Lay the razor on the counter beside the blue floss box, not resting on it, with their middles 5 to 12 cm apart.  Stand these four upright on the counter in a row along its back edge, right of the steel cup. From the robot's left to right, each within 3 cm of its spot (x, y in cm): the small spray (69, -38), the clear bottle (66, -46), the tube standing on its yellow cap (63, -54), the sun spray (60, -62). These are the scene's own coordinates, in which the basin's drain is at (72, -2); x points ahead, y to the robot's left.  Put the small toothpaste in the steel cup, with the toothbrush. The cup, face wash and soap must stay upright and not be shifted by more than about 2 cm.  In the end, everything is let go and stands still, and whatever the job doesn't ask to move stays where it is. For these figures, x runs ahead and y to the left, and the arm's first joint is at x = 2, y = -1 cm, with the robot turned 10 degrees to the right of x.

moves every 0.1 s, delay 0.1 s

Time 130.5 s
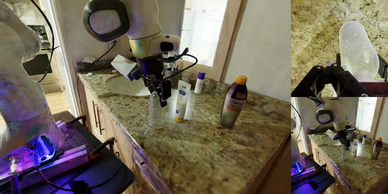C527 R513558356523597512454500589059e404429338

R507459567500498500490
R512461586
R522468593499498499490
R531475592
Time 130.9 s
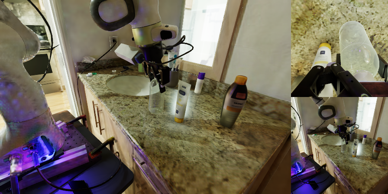C527 R514550377523596514452499588059e404429340

R554484579498498501490
R574492568498498502490
R594499550499498502490
R607504537499498503490
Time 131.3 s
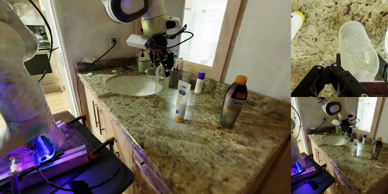C527 R527546399524596514448500585059e417430345

R613506527499498502490
R615505521498498502490
R615502518498498501490
R613499518498497501490
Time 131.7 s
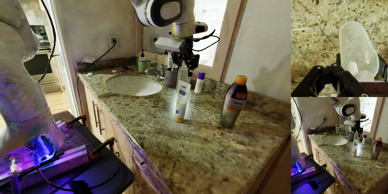C527 R555550406522596515446499584059e443438351

R605497517498497501490
R598496516498497500490
R582502512
R568508508
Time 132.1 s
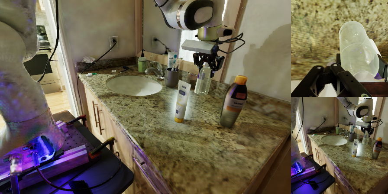C527 R581552411521596516443499582059e462450356

R546510504
R530510500
R519501498
R513493497
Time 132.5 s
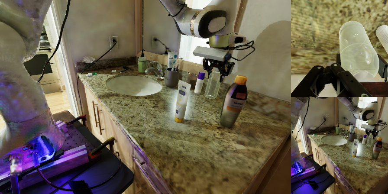C527 R590559413521596516443498582059e471459358

R510487496
R508489495
R508489494
R508489494
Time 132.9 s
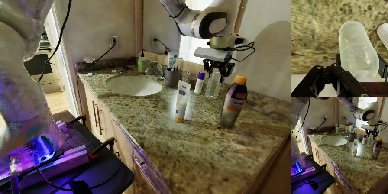C527 R590558413521596516442499582059e472460358

R508490495
R506493497
R504497498
R502501499
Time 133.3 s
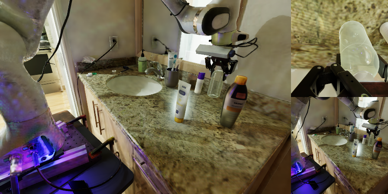C527 R592555412522597514442501582059e472460358

R501503500
R500502500
hold
hold
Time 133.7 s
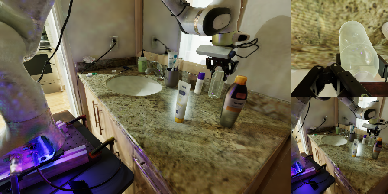C527 R593556412522597514443501582059e473461358

R499498501
R499498501
R498499501
R498499501
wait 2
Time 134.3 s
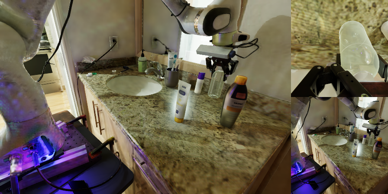C527 R593556412522597514443501582059e473461358

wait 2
R499503499
R499506499
R499508499
R499510499
R499511500
R499512500
R500510500
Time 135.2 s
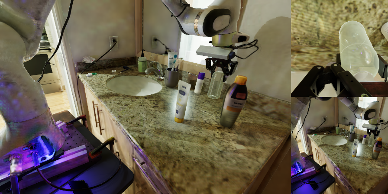C527 R592558412521597514443500582059e473461358

R500508500
R501506500500499499521
R501505500500499499521
R501505501501499499521
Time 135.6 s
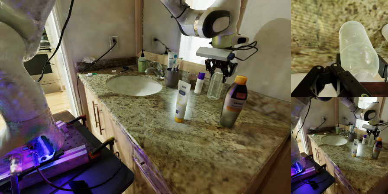C527 R592558412521597514443500582067e473462358

R500505501501499499513
R499506500
R498507499
R498507499
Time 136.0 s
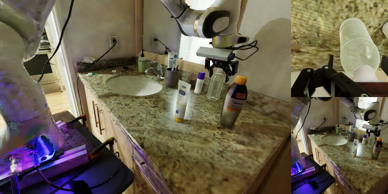C527 R593558412522597514443501582080e473462358

R498505500
R499503500
hold
hold
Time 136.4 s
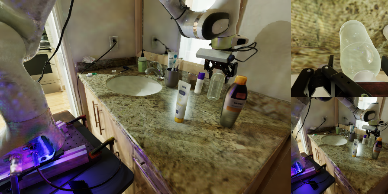C527 R592559412522597514443501582080e473462358

R497489499
R495477497
R490456494
R484437490500501501500
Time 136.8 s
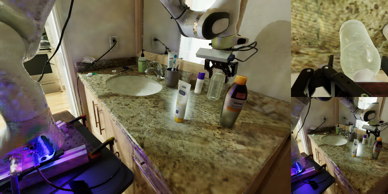C527 R593557412523596515442501582080e472460357

R470435480500510501475
R457440471500519502475
R444460463500531502477
R436477456500538502494
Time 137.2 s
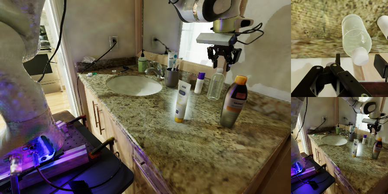C527 R588541407525596513453500588055e464451355

R435487452500543500500
R436491451499544498500
R437491451499544498500
R438490452499544497500
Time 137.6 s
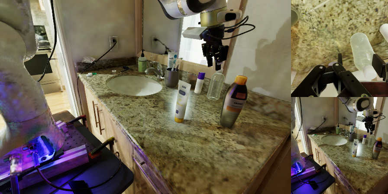C527 R572539395528596502493500600055e450440352

R440488452499544497500
R442487453500544496500
R442487453500544496500
R441487453499545497500
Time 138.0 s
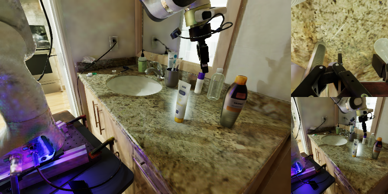C527 R558539383528595489535500594055e437434349

R442486454498544498500
R445485456498542498500
R452486461498537497500
R457486464498533497500
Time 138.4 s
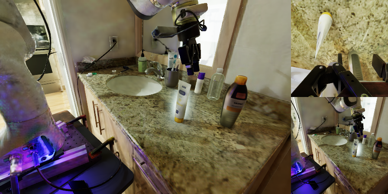C527 R544538372522595477570501572055e427431345

R465488470498527498500
R471488474498522498500
R481489481498515498500
R488489486499509498500
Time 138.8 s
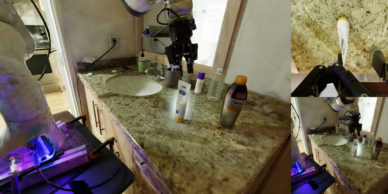C527 R536537366517595472583501555055e422430343

R492489489499506498500
R494489490499505498500
R495489490499505498500
R495489490499504498500
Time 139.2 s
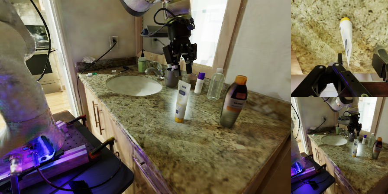C527 R535537366517594472585501553055e420430343

R495490491499503499500
R495493494
R497496498
hold
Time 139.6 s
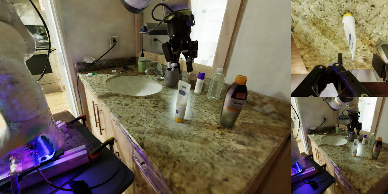C527 R534534363517594471586500551055e418429342

R500502503
R501503503
R502502502
R502502501
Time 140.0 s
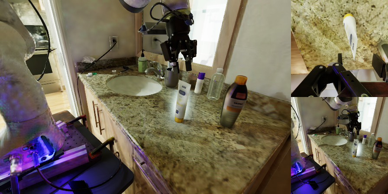C527 R533534364517594471586500551055e417429341

R503502500
R503502500
R503502500
R502502501
R502502501
R502502501
R502501501
R503501501
R503500501
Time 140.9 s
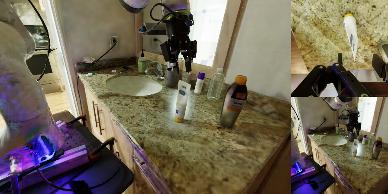C527 R533535363517594471586501551055e418429341

R503499501
R503498501
R503498501
R502499501
hold
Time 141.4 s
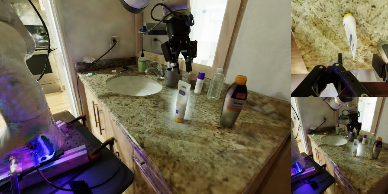C527 R534535363517594471586500551055e418429342

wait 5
R500510500
R500520500
R502532499
R502541497
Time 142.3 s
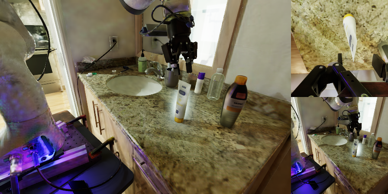C527 R534537364517594470586501552055e421430343

R502543494
R502540491
R502530490
R501522491
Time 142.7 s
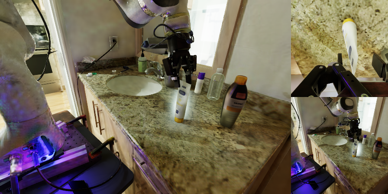C527 R536549363516594470585502552055e426431344

R499514493
R498509494
R497505495
R496504496
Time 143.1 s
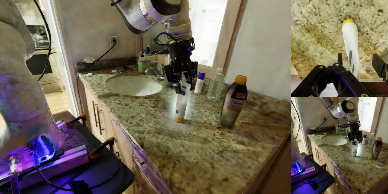C527 R537552362516594469585503552055e429431345

R496503496
R496503496
R496503496
R496501497
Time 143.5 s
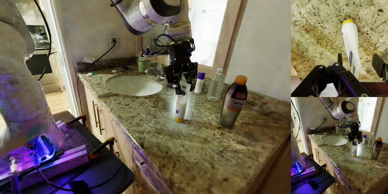C527 R536553361516594470586501551055e429431345

R497498498500501499460
R497496500500500499460
R498495500500500499460
R498496501500500500465
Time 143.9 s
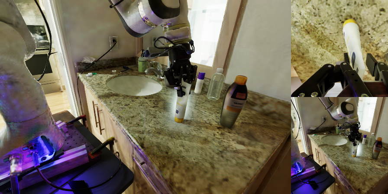C527 R536554361517594470586501551018e429431345

R497496500500500500482
R498497500500500500486
R498498500500500500486
R499498501500500500486
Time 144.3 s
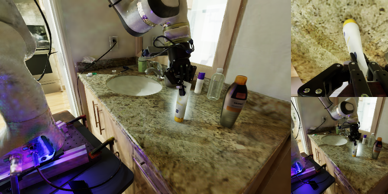C527 R536553361517594471586500551014e428431345

hold
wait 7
R501488500500499501490
R503476501
R521471510500488500490
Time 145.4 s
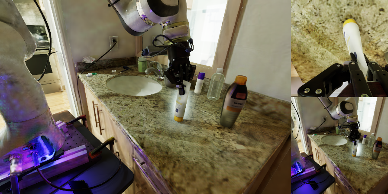C527 R535552361517594470586500551014e427431344

R540469519500478500490
R559478529500468501490
R573490536501462502490
R584501541501459502490
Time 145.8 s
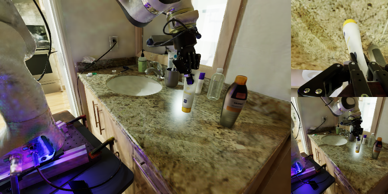C527 R546541366526593475570500571014e429431345

R591511542501457502490
R596515541500457502490
R598515539500457501490
R598513539500457501490
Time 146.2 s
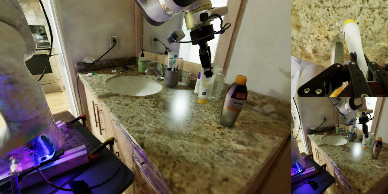C527 R567540377532594488533501594014e442436348

R598511540501457500490
R593511539501459500490
R589511536501461500490
R575519531501468501490
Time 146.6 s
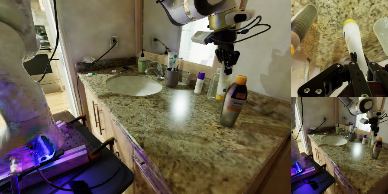C527 R590540387535594501491502600014e459446351

R565525526502473501490
R547530519502483501490
R532532513502490501490
R520526508502495501490
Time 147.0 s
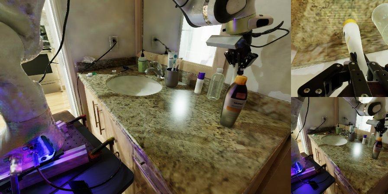C527 R603545392534594508470503595014e470456351

R513518506502496501490
R510511504502497501490
R509508503502498501490
R509508503
